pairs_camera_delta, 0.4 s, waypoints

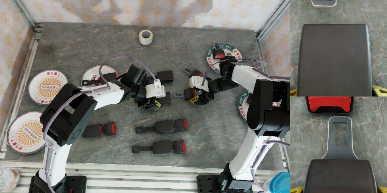R 202 -10 891, -72 27 64, -3 -93 37, 53. L 54 10 897, 73 23 64, 6 92 -40, 49. Camera 839, 2 -40 -92

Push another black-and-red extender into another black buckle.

R: position x=-3 y=+10 z=+3 rotation rx=-2.2 ry=-0.5 rz=-1.4 grip=-41 | L: position x=+0 y=+0 z=+0 rotation rx=+0.1 ry=+0.0 rz=+0.0 grip=-43
